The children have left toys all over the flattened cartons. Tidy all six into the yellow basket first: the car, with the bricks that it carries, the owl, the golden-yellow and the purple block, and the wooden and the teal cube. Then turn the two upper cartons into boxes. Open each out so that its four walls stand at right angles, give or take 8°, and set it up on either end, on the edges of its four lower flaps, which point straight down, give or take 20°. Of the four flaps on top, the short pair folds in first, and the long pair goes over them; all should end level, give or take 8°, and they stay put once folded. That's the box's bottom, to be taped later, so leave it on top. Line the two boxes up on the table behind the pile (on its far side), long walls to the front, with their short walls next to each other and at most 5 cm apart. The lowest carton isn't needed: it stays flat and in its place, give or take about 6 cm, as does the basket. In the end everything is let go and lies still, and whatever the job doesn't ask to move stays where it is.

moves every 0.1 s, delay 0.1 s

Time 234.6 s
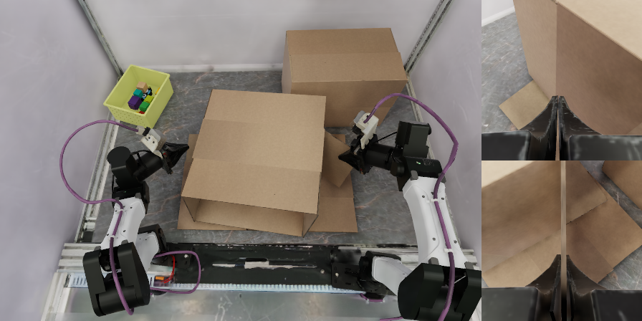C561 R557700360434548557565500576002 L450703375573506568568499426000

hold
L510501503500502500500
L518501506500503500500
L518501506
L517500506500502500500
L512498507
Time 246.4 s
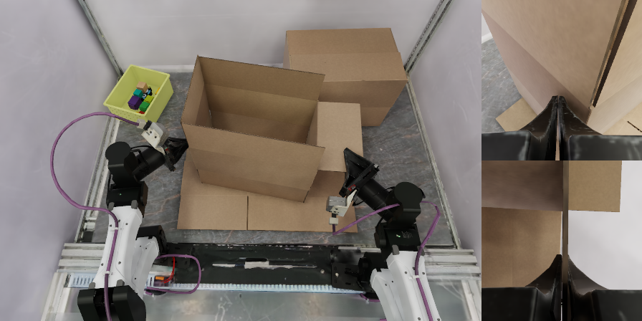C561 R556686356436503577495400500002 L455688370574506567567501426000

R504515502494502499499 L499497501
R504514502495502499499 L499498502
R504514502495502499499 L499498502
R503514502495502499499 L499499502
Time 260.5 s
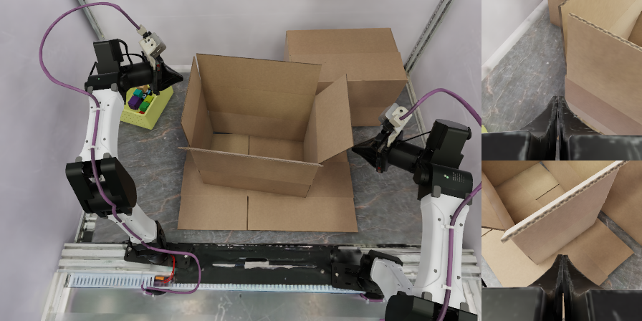C561 R558678353430532564568500574000 L450673413582529549551501414000

R474524501 L514543501497503503500
R477518503500503501500 L513533499497502502500
R482516506499505501500 L512524497
R482516505498504501500 L511518496497500500500
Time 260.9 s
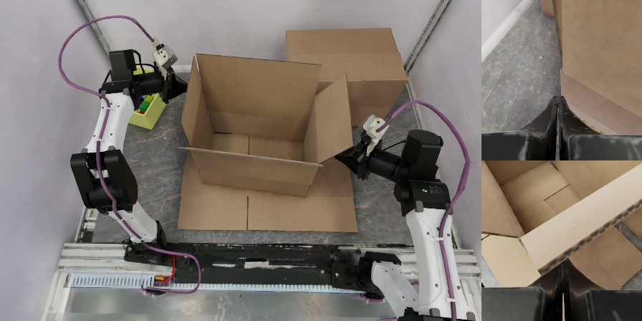C561 R549684352428531563565498576000 L454683414584531545547501412000

R485516504498504501500 L511517495496500499500
R491514503498504501500 L509516493495500499500
R493513502498504501500 L510512493495499499500
R494512502497503501500 L511510492495499499500
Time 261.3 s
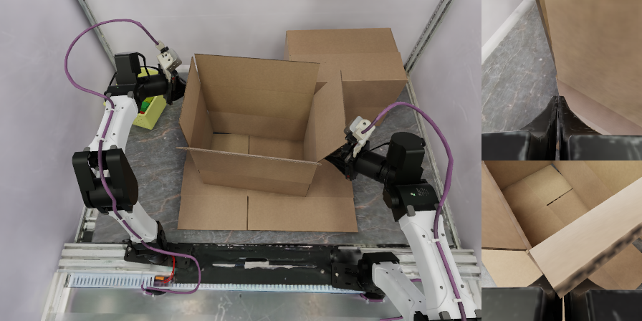C561 R543686353429530563566498575000 L456686414584530545547503412000

R493511501497503501500 L513510491495499499500
R492511501497502501500 L513508490495500499500
R494512501497502500500 L511506490495500500500
R494513501497501500500 L510504489496499500500
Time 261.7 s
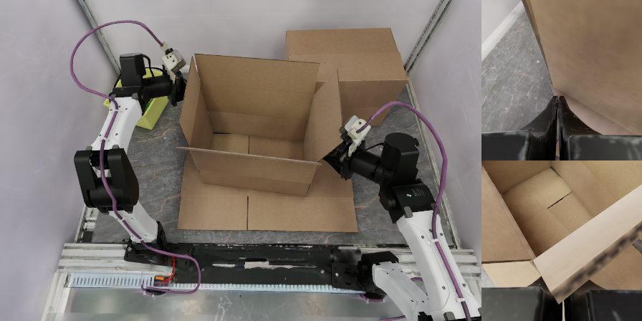C561 R541685354430530565567498574000 L458687415584530545546502411000

R494513501497501500500 L510505489496499500500
R495513501497501500500 L510505489496499500500
R497513500497501501500 L508503488496499499500
R499513500497501501500 L507502487496500499500
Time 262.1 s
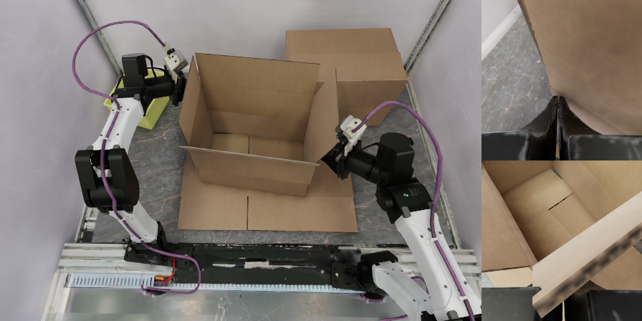C561 R539686354430530565567497574000 L459688415583531546548502412000

R499512500 L507502487496500499500
R499512499 L507501487496501499500
R499512499 L506501487496501499500
R499511499 L506501488496501499500
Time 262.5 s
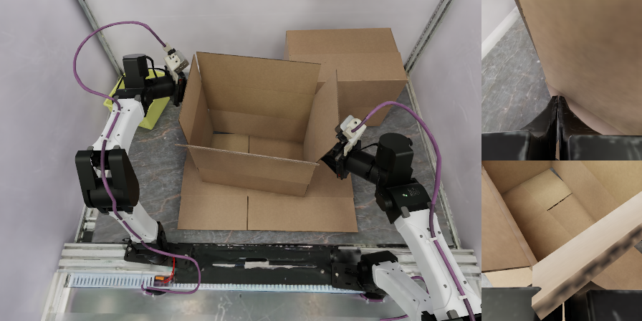C561 R539686354431530565568498573000 L460688415583531546548502412000

R499507499 L504501490496501500500
R499503499 L503503493496501500500
R500502499 L503504495497501500500
R500502499 L502503496
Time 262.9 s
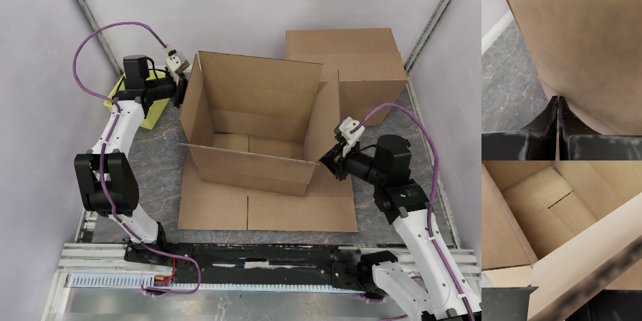C561 R538688354431531565568499573000 L460688413583531546548501413000

R500502499 L502502497
R500502499 L501502498
hold
hold
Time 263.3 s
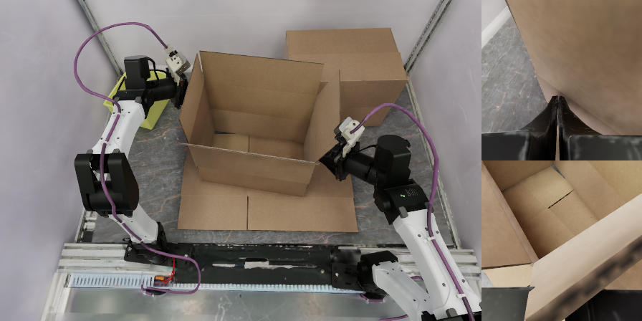C561 R538688354431531565568499573000 L461689412583532545548499412000

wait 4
R499500499 L501499500
R498500499 L502499500
R498501499 L502499500
R498500499 L502498501
L501498501
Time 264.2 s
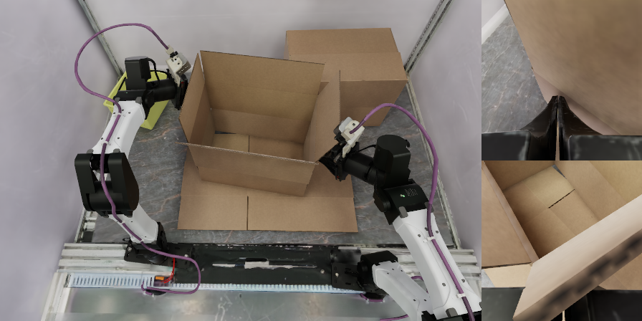C561 R538689354430531565568500573000 L461689412583532545548498412000

L501498501
R511493497502499499500 L491495502
R524485494504499499500 L481493504501501499500
R530481492505498499500 L476492504
R531473500505499499500 L473479499502501499500
R525468506505497499500 L473468496504500500500
